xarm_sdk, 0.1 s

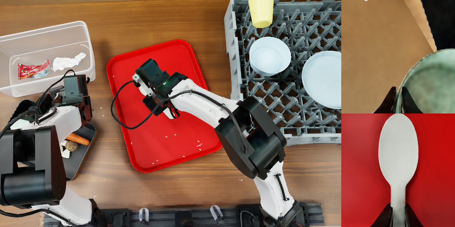R 363 68 19, 24 21 -95, 67 -74 0, 13. L 289 438 125, 0 99 -16, -56 -13 -82, 7. Camera 40 23 891, 30 0 -95, -3 -100 -1
right.set_servo_cartesian([363.4, 67.7, 19.3, 179.8, -18.7, 42.4])
right.set_gripper_position(113)
left.set_servo_cartesian([288.8, 438.3, 124.6, -101.1, 33.6, -6.3])
left.set_gripper_position(61)

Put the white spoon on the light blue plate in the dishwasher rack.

right.set_servo_cartesian([368.1, 70.8, 51.4, 179.9, -22.6, 41.9])
right.set_gripper_position(0)
left.set_servo_cartesian([286.1, 440.5, 137.5, -99.6, 32.9, -4.5])
left.set_gripper_position(0)
